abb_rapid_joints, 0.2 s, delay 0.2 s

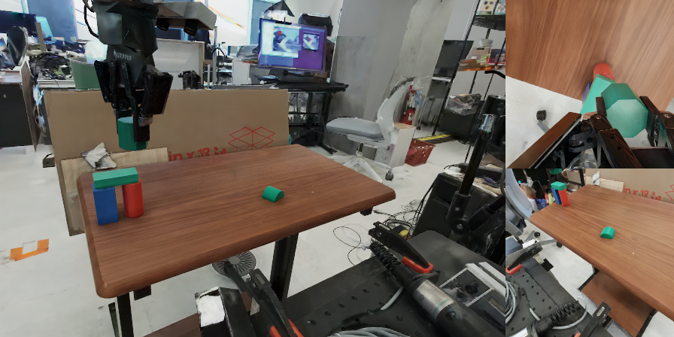R joints -1 20 26 -116 -10 135 -82, 549 248 145, 0 3 -100, -92 -39 -1, 38. Camera 115 314 275, 77 -49 -40, -51 -86 8
MoveAbsJ [-1.1,19.9,26.0,-115.7,-10.4,134.5,-82.5], vmax, fine, tool0;
g_MoveTo 37.6;

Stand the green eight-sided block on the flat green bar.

MoveAbsJ [3.1,25.5,24.5,-110.4,-14.5,133.2,-77.4], vmax, fine, tool0;
g_MoveTo 0.2;
